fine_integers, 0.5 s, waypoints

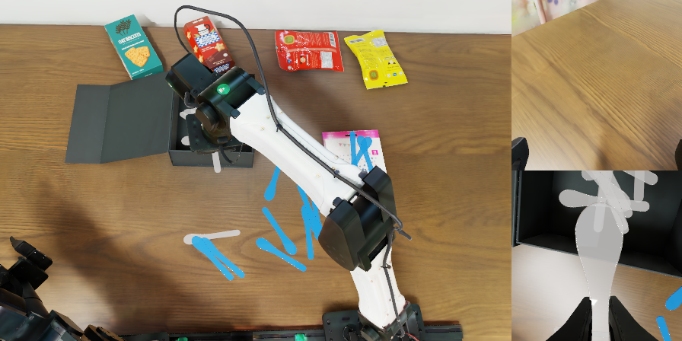R 370 36 154, 17 9 -98, 10 -99 -7, 11. L 181 430 141, 67 59 -46, 66 -75 1, 90. Camera 31 45 924, 33 -10 -94, -11 -99 7
36966,3561,15402,-30455,-1371,-2687,1077,18104,43020,14111,-22561,-8579,-13721,8960

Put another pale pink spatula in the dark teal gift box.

44536,1909,12113,-30222,-4837,-3098,0,18100,43014,14093,-22578,-8587,-13718,8960
